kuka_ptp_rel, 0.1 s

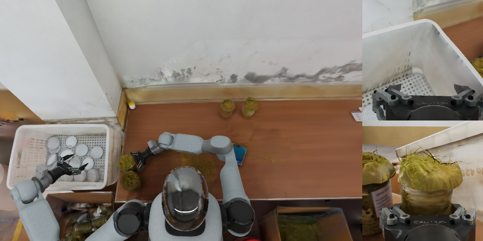R joints -167 -92 104 63 64 9 -45, 311 357 42, -45 83 -34, 88 47 0, 84. L joints 116 -39 -108 -94 -35 25 76, 305 569 197, 73 -38 -58, -49 -87 -4, 101. Camera -104 -5 1273, 52 3 -85, 2 -100 -2

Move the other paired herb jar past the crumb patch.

R: PTP_REL {A1 0.50, A2 0.23, A3 0.14, A4 0.78, A5 0.11, A6 -0.53, A7 0.27}
R: GRIP(42.9)
